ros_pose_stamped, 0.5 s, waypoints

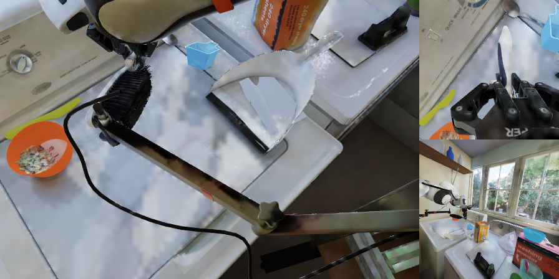R 599 -506 102, -5 -19 -98, -91 42 -3, 23. Camera 566 -62 533, -13 -44 -89, -96 28 0
pose: {position: {x: 0.5992, y: -0.5059, z: 0.1023}, orientation: {x: 0.535, y: -0.839, z: 0.067, w: 0.074}}
gripper: {position: 0.0232}

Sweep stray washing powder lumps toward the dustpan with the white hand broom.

pose: {position: {x: 0.5925, y: -0.4853, z: 0.1376}, orientation: {x: 0.364, y: -0.931, z: 0.007, w: -0.010}}
gripper: {position: 0.0000}
